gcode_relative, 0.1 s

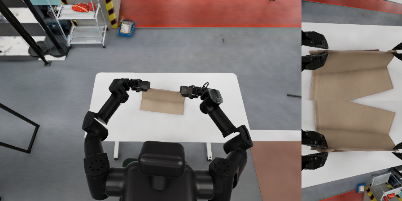R 621 -178 106, 45 38 -81, 89 -10 45, 9. L 651 85 108, 36 -47 -81, -89 9 -45, 9. Camera -16 21 1228, 45 3 -89, 4 -100 -1

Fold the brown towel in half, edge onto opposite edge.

T1 G91 G1 X2.0 Y-0.2 Z-2.4 A0.0 B-0.6 C0.0 S0.0
T2 G91 G1 X1.3 Y-0.6 Z-2.4 A0.0 B-0.5 C-0.3 S0.0
